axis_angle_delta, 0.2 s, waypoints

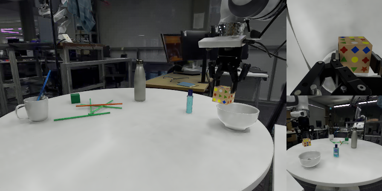R 329 -67 169, 1 2 -100, 96 -26 0, 55. Camera 198 598 302, 57 -78 -24, -81 -59 0

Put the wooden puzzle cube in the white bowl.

position: -1.8 -3.8 1.2; rotation: -0.91 0.32 0.26 1.8; gripper: 1.4
